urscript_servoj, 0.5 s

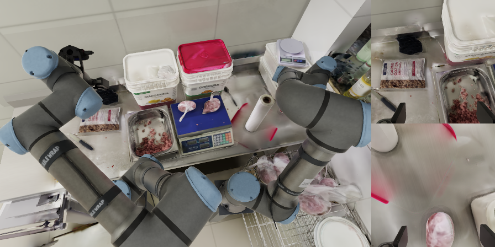R joints -121 -115 -98 -52 99 -112, 500 -649 179, 16 9 -98, 98 -16 14, 88. L joints -45 -52 -110 -86 71 41, 368 306 516, 47 2 -88, 0 -100 -2, 88. Camera -167 -18 1122, 50 -3 -87, -8 -100 -1
servoj([-2.1042, -2.0140, -1.7029, -0.9069, 1.7300, -1.9504]) # right
rq_move(0) # right
servoj([-0.7840, -0.9162, -1.9285, -1.4961, 1.2422, 0.7199]) # left
rq_move(0) # left

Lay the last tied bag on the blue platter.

servoj([-2.2175, -2.2595, -1.6084, -0.7481, 1.7708, -2.0265]) # right
rq_move(1) # right
